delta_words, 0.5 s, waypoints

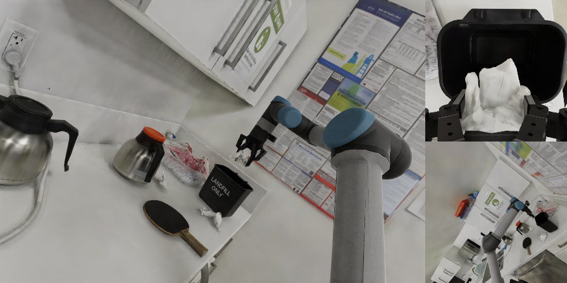R 268 177 1104, 0 100 -1, 81 0 -59, 50. Camera 430, 11 16 98, 84 -55 0

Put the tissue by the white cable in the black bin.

R right 18 down 127 away 10 cw 2 close 19
